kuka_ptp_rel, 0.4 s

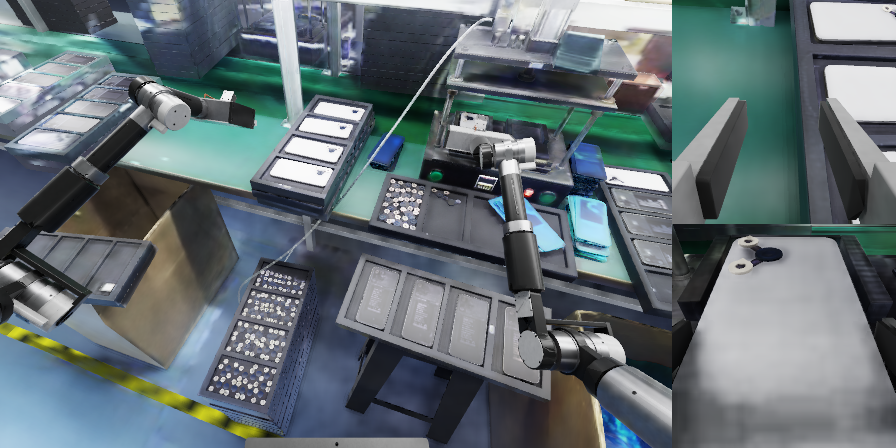R joints 139 -94 -85 -61 -26 46 19, 913 -378 139, 88 -28 -39, -30 -95 0, 75. L joints -138 -77 132 -81 -26 61 -24, 877 230 198, 71 -33 -63, -35 -93 9, 30. Torso joints 492. Base. Head 0 50. Camera 147 -2 652, 65 0 -76, 0 -100 0

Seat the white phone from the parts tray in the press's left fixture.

R: PTP_REL {A1 -0.30, A2 0.02, A3 -0.05, A4 0.15, A5 -0.17, A6 -0.50, A7 0.39}
R: GRIP(33.0)
L: GRIP(27.9)
